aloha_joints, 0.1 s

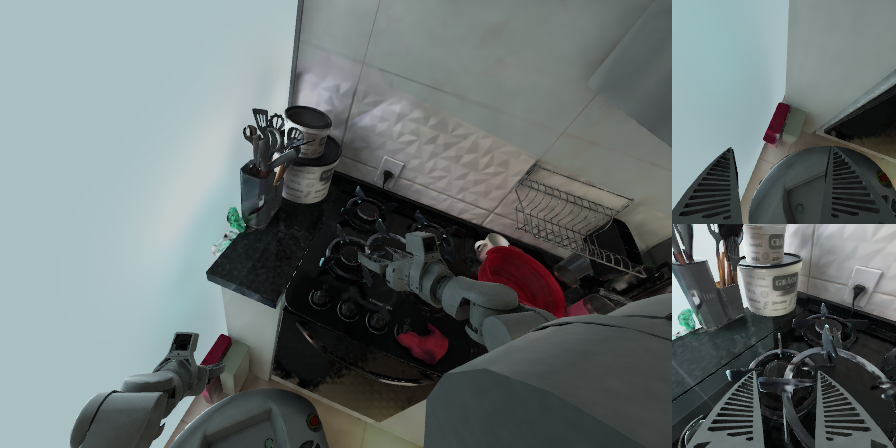R joints -99 -5 34 -149 17 -50 18, 387 -388 121, 80 -1 -60, -1 -100 1, 75. L joints 74 4 19 -107 5 58 -1, 349 80 -183, 40 -14 -90, -34 -94 0, 119. Base. Head -26 48. Camera 60 -1 661, 58 -42 -70, -38 -90 22
[1.284, 0.064, 0.333, -1.862, 0.089, 1.010, -0.014, 0.99, -1.735, -0.083, 0.587, -2.609, 0.302, -0.872, 0.316, 0.62, 0.000, 0.000, 0.000, -0.449, 0.842]

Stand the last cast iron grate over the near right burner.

[1.284, 0.064, 0.333, -1.862, 0.089, 1.010, -0.014, 0.99, -1.830, -0.071, 0.760, -2.483, 0.355, -0.735, 0.456, 0.46, 0.000, 0.000, -0.001, -0.449, 0.842]
